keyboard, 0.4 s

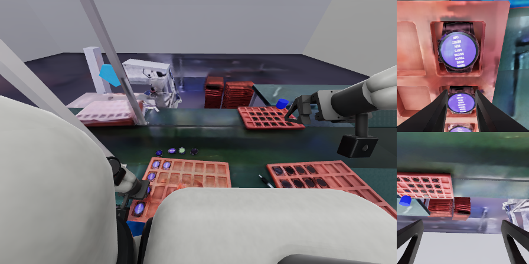R 305 195 255, 0 82 57, -100 2 -3, 89. L -250 556 151, 1 100 0, -100 1 9, 32. Base. Camera 598, 0 71 70, 100 -1 0

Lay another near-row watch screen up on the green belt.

L> f7 w1
